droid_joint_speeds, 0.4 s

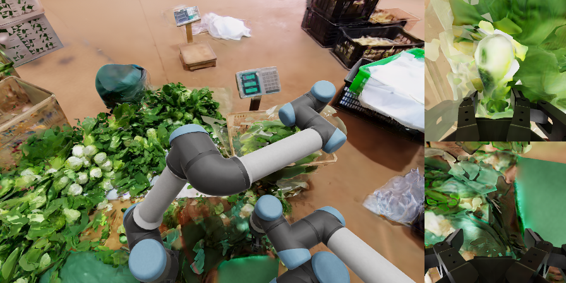R joints -152 -125 148 -113 -90 125, 126 -80 124, 0 0 -100, -99 12 0, 85. L joints -240 -53 54 -105 -76 117, 570 -298 306, 33 -7 -94, -6 99 -10, 42. Camera -110 67 987, 64 4 -77, 6 -100 -1

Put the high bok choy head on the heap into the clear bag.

[0.00, 0.00, 0.00, 0.00, 0.00, 0.00, 0.00, 0.00, 0.00, 0.00, 0.00, 0.00, 0.00, 0.31]
